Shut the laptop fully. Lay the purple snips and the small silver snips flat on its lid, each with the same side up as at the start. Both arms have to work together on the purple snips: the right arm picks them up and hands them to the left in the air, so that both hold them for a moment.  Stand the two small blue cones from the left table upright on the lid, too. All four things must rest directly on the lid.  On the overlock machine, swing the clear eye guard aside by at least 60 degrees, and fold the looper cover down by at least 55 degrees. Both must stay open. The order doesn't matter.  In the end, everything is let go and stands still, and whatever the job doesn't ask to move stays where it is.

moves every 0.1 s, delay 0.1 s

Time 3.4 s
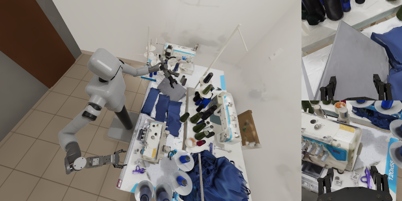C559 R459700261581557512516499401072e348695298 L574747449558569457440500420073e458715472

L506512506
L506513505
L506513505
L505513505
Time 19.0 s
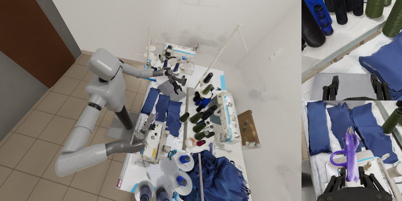C559 R503706325535567565588499453025e408637256 L584746422554560441426500433063e470712464

L490433409496523491500e528478493
L479433409497525491500e528475493
L467435411499526492500e529471492
L458440417500527493500e529467492
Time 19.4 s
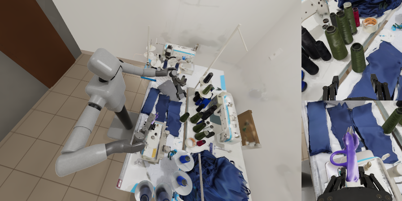C559 R503706325535567565588499453025e408637256 L578720385536551422408506461063e480703461

L448448425502527495500e527464493
L443458437504526495500e524463494
L438467448506525496500e521462495
L438477460508523497500e518461496
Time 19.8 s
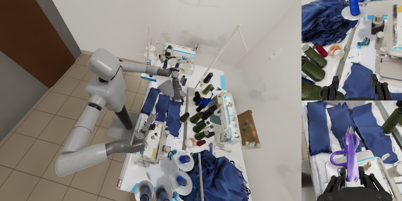C559 R503706325535567565588499453025e408637256 L556700355507551414401512499063e490689459

L440485472509521499500e515460496
L444492483510519500500e512462497
L451498491510516500500e509464498
L457502497510513501500e506466499
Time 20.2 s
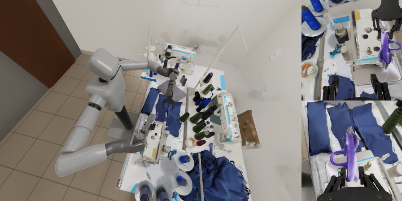C559 R503706325535567565588499453025e408637256 L531694344482560422405510530063e496675457

L464504503510511501500e504470499
L472504506509509501500e503474499
L479504507507506501500e501479500
L485503506505504501500e500484500
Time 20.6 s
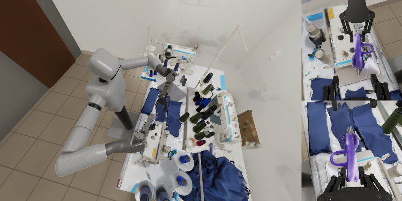C559 R503706325535567565588499453025e408637256 L517696345469568434410503544063e498664457

L491502504503503501500e500490500
L497501502e500496499
hold
hold
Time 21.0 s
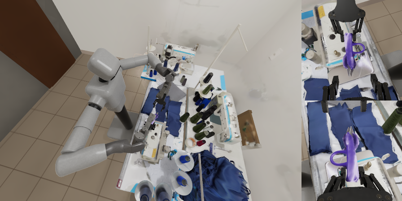C559 R503706325535567565588499453025e408637256 L513696347466570437412500548063e498660457

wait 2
L500502497
L500503495
L499506493
L498509492e502494495
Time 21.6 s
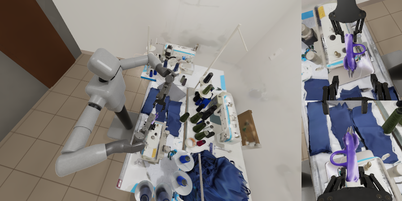C559 R503706325535567565588499453025e408637256 L513697345466570437412500548063e498660456

L497510491501501500500e502492494
L498509492
L499505494
L499505495
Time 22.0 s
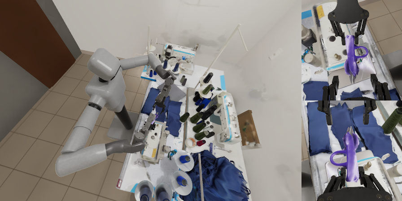C559 R503706325535567565588499453025e408637256 L512700342466571438412500548063e499658454

L499506494
L497506494e501495496
L498506495500501500500e501493497
L499506496
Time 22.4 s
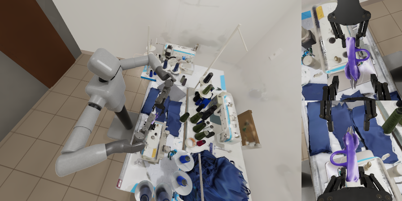C559 R503706325535567565588499453025e408637256 L511702340465571438413500549063e499658452

L499505495
L498504496
L498504496
L498504497
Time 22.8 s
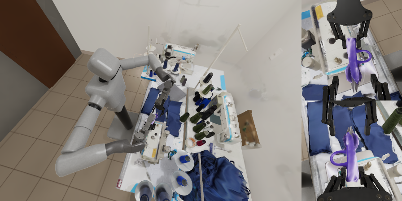C559 R503706325535567565588499453025e408637256 L511704338466571439413500549063e500658451

L498504497
L498504497e500495499
L498504497e500494498
L499503498
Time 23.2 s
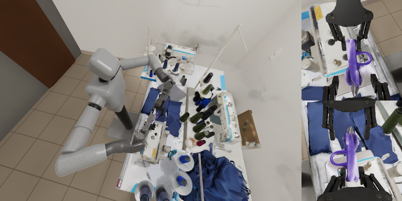C559 R503706325535567565588499453025e408637256 L510705337465571438413500549063e500657450

L499503497
L498503497
L498504497
L498504497
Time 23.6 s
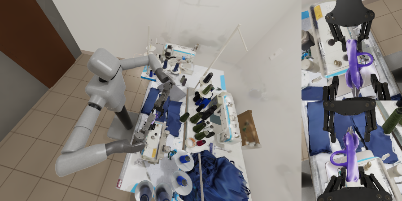C559 R503706325535567565588499453025e408637256 L510706336466571439413500549063e500657450

L497504497
L498504497
L498503498
L499501499500500500460
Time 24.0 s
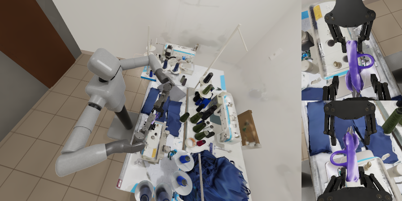C559 R503706325535567565588499453025e408637256 L509708335465571439413500549063e500657449

L500501500500500500460e500495500
L499501500500500500460
L500500500500500500468
L500500500500500500468
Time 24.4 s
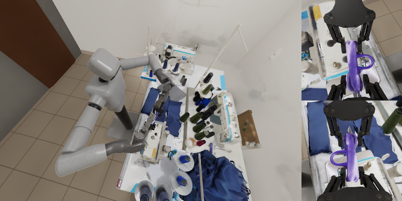C559 R503706325535567565588499453025e408637256 L509708335465571439413500549033e500657449

L500500500500500500468
hold
hold
hold
hold
